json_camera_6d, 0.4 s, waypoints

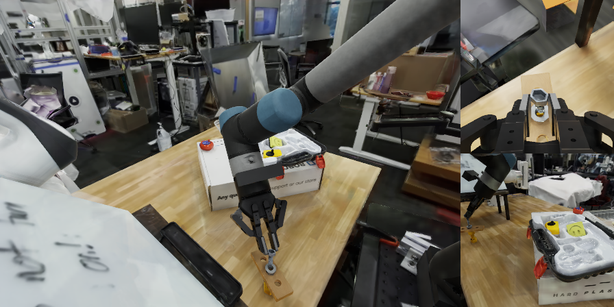R 81 192 476, 25 95 -16, -95 21 -24, 16. Camera 559, -4 -86 -50
{"arm": {"position": [0.081, 0.192, 0.476], "rotation": [0.197, -0.216, -0.956, -0.948, 0.206, -0.242], "gripper": 0.016}}

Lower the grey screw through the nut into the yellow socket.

{"arm": {"position": [0.081, 0.195, 0.477], "rotation": [0.196, -0.219, -0.956, -0.948, 0.206, -0.241], "gripper": 0.000}}
